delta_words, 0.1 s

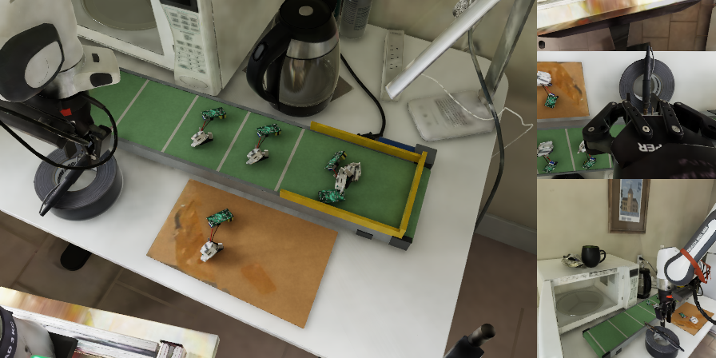R -329 705 485, -9 99 -13, -90 -2 43, 46. Camera 818, 0 85 53, 100 0 0

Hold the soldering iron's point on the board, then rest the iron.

R left 13 up 5 away 4 tipnear 1 close 1
